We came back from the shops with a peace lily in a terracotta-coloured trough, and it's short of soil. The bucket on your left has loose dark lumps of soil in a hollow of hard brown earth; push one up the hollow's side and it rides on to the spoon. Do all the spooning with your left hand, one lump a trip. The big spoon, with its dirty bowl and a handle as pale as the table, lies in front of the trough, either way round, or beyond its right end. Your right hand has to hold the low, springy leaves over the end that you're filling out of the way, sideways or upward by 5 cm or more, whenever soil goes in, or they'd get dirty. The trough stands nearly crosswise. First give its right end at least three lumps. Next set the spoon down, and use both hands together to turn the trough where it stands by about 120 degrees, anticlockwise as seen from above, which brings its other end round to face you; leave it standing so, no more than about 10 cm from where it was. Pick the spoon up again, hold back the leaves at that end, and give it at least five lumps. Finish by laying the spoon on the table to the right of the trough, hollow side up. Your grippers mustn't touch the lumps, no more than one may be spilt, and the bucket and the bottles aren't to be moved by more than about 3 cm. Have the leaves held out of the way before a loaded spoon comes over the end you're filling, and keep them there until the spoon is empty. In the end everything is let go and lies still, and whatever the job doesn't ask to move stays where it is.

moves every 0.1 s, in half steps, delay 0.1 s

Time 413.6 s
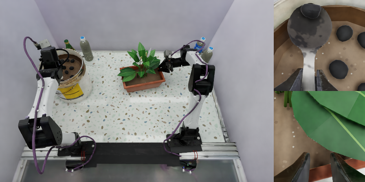C559 R537709417406533507502485599020 L390674393449544574582501557012

R500504498
R500504498 L505486497504500501490
L507476493508500503490
L508462489511500508490
L509450485516500511490
R500504498 L508430479522498514490
L506416475526496517490
L528426466524506514490
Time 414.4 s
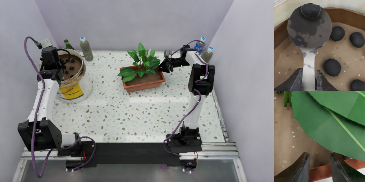C559 R537709417406533507502485599020 L392670393449539577584501555012

R500504498 L550442458520516512490
L552464458515518509490
L562478458513522506490
R500504498 L568488461511526504490
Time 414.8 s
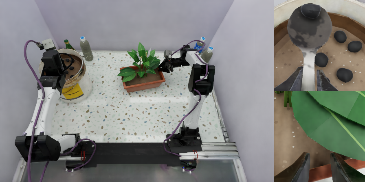C559 R537709417406533507502485599020 L400662388454529584588500548012

R500504498 L573500464508528503490
R500504498 L581500463508534503490
R500504500 L583496464510534502490
R500504498 L577500464508532501490
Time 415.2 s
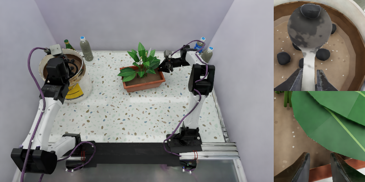C559 R537709417406533507502485599020 L411662382466526591594500535012

R500504498 L581500465508534501490
L581500465508534501490
R500504498 L574504468508532501490
R500504500 L579506467508532501490
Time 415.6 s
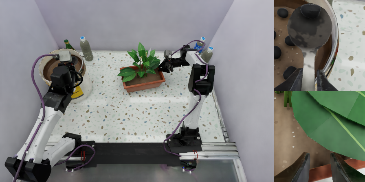C559 R537709417406533507502485599020 L424662377483522596598500518012

R500504498 L580508469508532501490
R500504498 L576506472508530501490
L575508474508528501490
R500504498 L573508476508524501490
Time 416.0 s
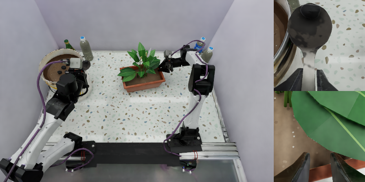C559 R537709417406533507502485599020 L438665372502521598600500498012

R500504498 L567508477508522501490
L571512478506520499490
R500504498 L568512479506518499490
R500504500 L562512482507514497490
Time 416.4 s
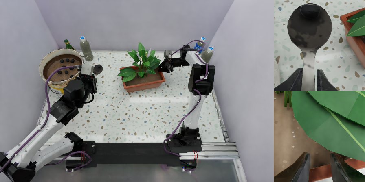C559 R537709417406533507502485599020 L451667367517520596598502482012

R500504498 L565518485507514497490
L569524487505514497490
R500504498 L567526489502512498490
R500504498 L571526488503514496490
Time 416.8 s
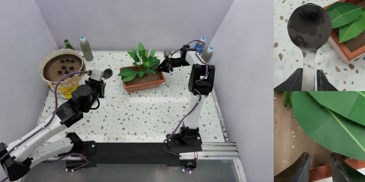C559 R537709417406533507502485599020 L463671364529520594595503470012

L571526490503512494490
R500504498 L569526489503512494490
L573526490503512494490
L575526490501512492490
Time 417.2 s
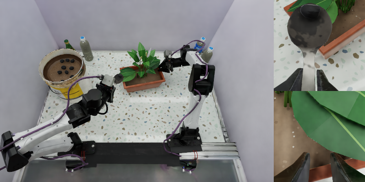C559 R537709417406533507502485599020 L475677361538521590592504460012

R500504498 L571522490501512492490
L573524490501512492490
L575524488502512490490
L575524488502512490490
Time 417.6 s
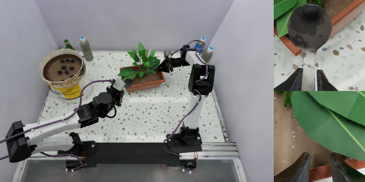C559 R537709417406533507502485599020 L487683358546523586587505451012

L578526493499512492490
R500504498 L580524497499512492490
R500504498 L581520500499510492490
L584506518501504494490
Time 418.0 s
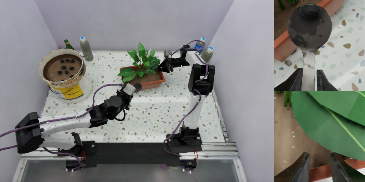C559 R537709417406533507502485599020 L499691357552526582583507445012

L587486535501498494490
R500504498 L590470556503492494490
L566462544503490492490
L547466555504482499490
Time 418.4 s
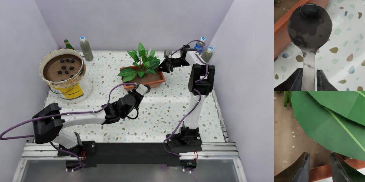C559 R537709417406533507502485599020 L512696360552530580582509443012

R500504498 L531472568503474505490
L531476582503468509490
R500504498 L525488592499464516490
L512500593496462524490
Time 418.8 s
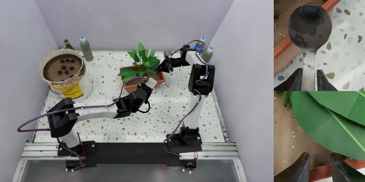C559 R537709417406533507502485599020 L521693369546529584585512449012

R500504498 L502500582496464524490
L498508571495472532490
R500504498 L493514556494478537490
L489514543494482535490
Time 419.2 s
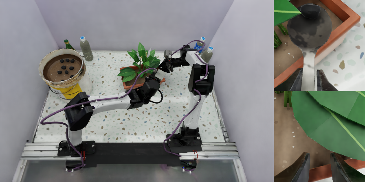C559 R537709417406533507502485599020 L527694381532534588589521460012

L486518536493488539490
R500504498 L479520527493492541490
R500504498 L481516527493494539490
R500504498 L478512523494494534490
